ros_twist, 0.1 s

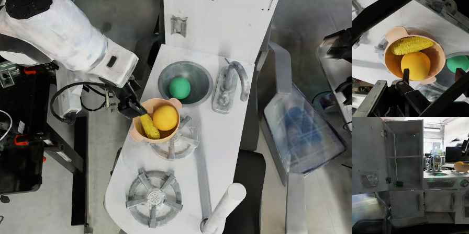R 681 -158 411, 35 4 -94, -18 98 -3, 63. Camera 739 -531 1038, 4 46 -89, 100 -7 0

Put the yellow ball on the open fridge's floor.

twist: {linear: {x: 0.007, y: -0.029, z: 0.002}, angular: {x: 0.05, y: -0.04, z: 0.00}}
gripper: {position: 0.063}
